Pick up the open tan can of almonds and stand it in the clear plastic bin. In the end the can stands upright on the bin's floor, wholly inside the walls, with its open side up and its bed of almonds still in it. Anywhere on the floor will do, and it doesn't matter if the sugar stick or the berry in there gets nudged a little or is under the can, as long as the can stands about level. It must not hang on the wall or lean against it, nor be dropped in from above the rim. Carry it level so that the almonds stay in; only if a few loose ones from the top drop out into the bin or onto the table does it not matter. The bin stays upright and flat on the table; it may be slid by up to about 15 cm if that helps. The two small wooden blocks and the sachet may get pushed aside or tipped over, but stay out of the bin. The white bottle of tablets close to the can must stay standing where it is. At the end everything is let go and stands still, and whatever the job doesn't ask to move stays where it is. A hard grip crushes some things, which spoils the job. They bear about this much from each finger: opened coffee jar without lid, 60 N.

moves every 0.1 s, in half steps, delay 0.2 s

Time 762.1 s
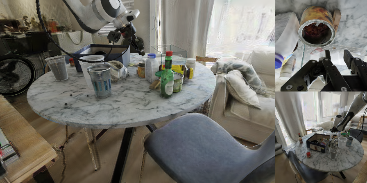C527 R505540441546587519463500593032e405423366

hold
hold
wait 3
R499524498
R497544499
R497558499
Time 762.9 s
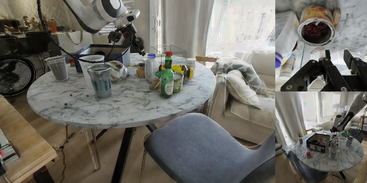C527 R505540441546587519463500593032e406424366

R499548503
R501542506
R503532505
R503528505
R503524505
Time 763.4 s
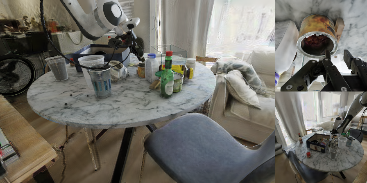C527 R505550440545587517462501593032e407428369

R503522505
R503518505
R502516503
R500516504
R500514504
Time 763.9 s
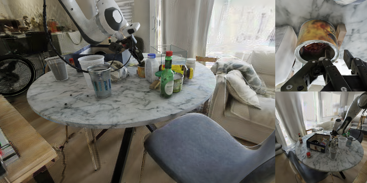C527 R505554440546587517462501593032e408430371

R500508504
R503502505
R503500505503500498467
R502498503503500498467
R502498503503500498472
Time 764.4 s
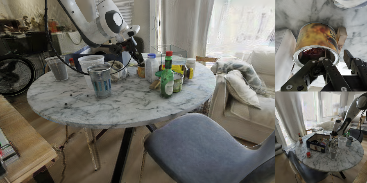C527 R504556440546587517462501593028e409432372

R501500502502500499482
R498500501502500499492
R498500501501500502495
R498502501501500502495
R498502501501500502495
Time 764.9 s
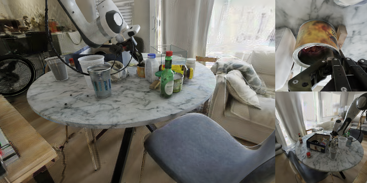C527 R505556440546587518462501593005e409432372

R497478502
R497454504
R496414505
R495378503
R494350497497502502495
R489338492
R499342494495500503495
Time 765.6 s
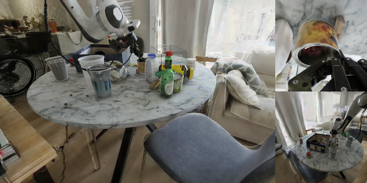C527 R506547443547586520463498593005e408428370

R509354495493500504495
R534396499493498504495
R558434506493498504495
R570466511494496506495
R581492519496496505495
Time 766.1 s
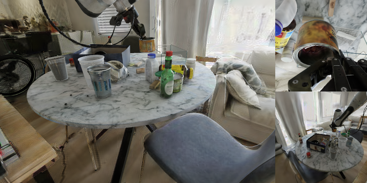C527 R512520446549585518466499594005e403420363

R591506525496496505495
R592512529497496504495
R596514534498496505495
R595512534498496505495
R587508534498494505495
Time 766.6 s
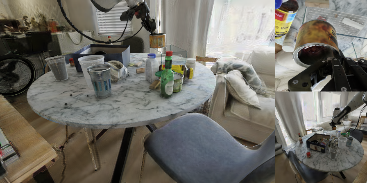C527 R525519447549586517467500594005e409426365

R573504528499494503495
R560502526500494504495
R549500523500494504495
R540498519500494504495
R534498516500494504495
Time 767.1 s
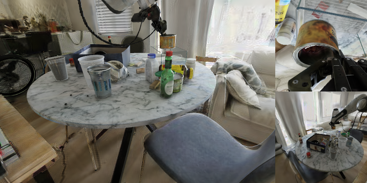C527 R538521451549586516468501595005e417439369

R528498514498494505495
R523498512498494505495
R521498513498494505495
R520498512500494504495
R516498512500494504495
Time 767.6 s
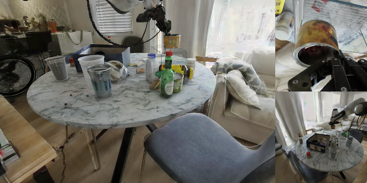C527 R544521453549586516468501595005e420447371

R509498509500494504495
R502496508499494507495
R498496505499494507495
R497494506499492507495
R494494506498492505495
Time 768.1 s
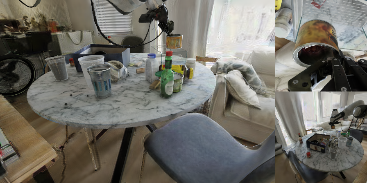C527 R547521454549586516469501595005e422451371

R496496505500494504495
hold
hold
hold
hold
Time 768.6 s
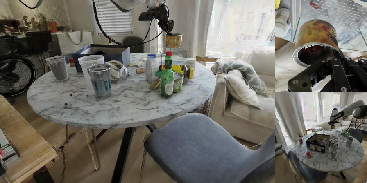C527 R546520455547587517466500594005e422452372

hold
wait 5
R499528498
R499558498
R499564498
R500582500
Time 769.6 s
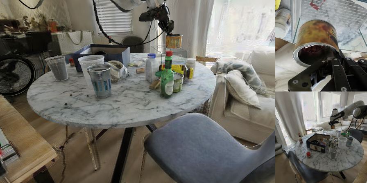C527 R546522454546587517466500594005e422453372

R502588499
R503592496
R504588495
R503576498
R504560500
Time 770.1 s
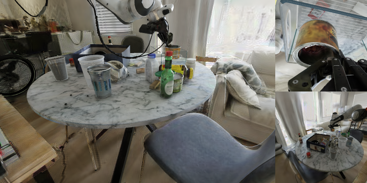C527 R546537454544588518465499593005e424459372

R504546503499502494495
R506534503499502494495
R507520505501502493495
R509516504502504495495
R509514504502504495495
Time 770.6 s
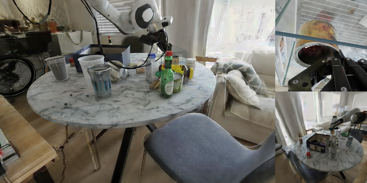C527 R545549454544588517464500593005e425465373

R508516502502504495495
R508518502502504495495
R508520502502504495495
R508516502501504493495
R509510504501504493495
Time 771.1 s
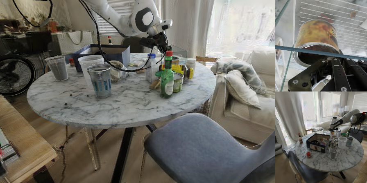C527 R545553454544588518464499593005e425467373

R509504504500504496495
R507500505500504496495
R506500503500504496495
R505502502
R503500501
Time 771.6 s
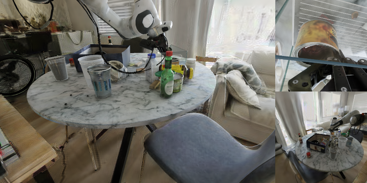C527 R545554454545588518463500593005e425469373

hold
hold
hold
hold
hold
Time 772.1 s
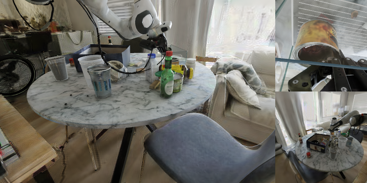C527 R546554454546587517465500594005e425470374

hold
hold
hold
R499500498500500500517
R499500498500500500517
R499500498500500500515
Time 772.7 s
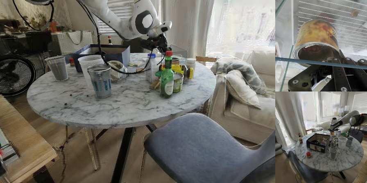C527 R546554454547587517465500594006e425470374

R499502498500500500505
R496480497
R495458496
R489424492
R481396490
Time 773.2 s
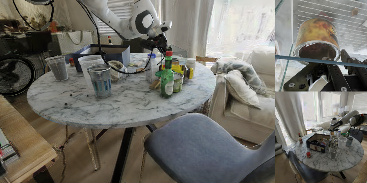C527 R546553455547586518465500594022e425469374

R465380483
R447376474497500506500
R434390468496500509500
R427406463494500510500
R436442467494502510500
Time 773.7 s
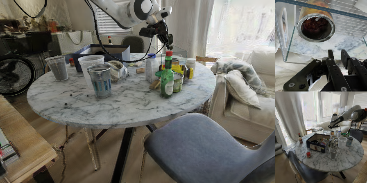C527 R546535455550584519465500594022e423457373

R447472470494502510500
R460494477496502509500
R469504481495500507500
R476506486497500506500
R480500488
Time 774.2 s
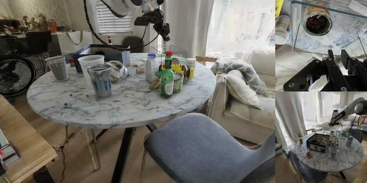C527 R541525453549585518465500594022e419444370

R485496490
R489492492
R491494496
R495498498
R497502502
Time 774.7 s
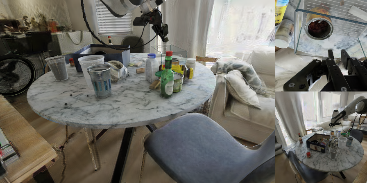C527 R538525451547586517465501594022e418441370

R500504504
R501504506
R503502505
R503502505
R503502505
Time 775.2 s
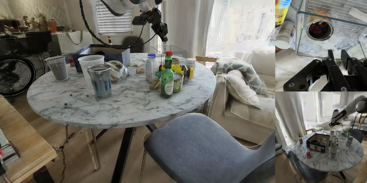C527 R537525450547587517465501594022e417440369

R503502505
R503502505
R505502504
R505502504
R505502502
R505502502
R505502502
R506500503
R505500502
R504500503
hold
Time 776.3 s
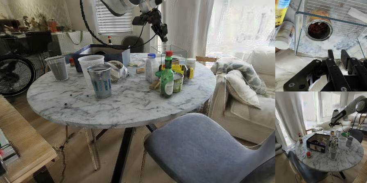C527 R537525451546587517465500594022e417441370

hold
hold
hold
hold
hold
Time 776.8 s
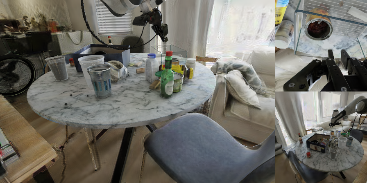C527 R538525451547587517465500594022e418441370

hold
hold
hold
hold
hold
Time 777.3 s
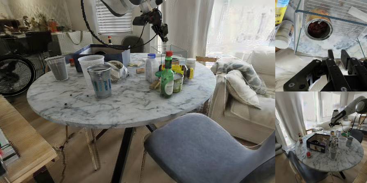C527 R538525451547587517465500594022e418441370

hold
hold
hold
hold
hold
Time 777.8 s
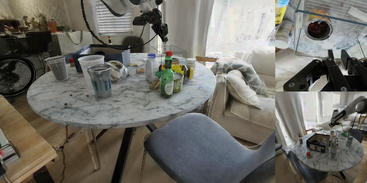C527 R538525451547587517465500594022e418441370

done
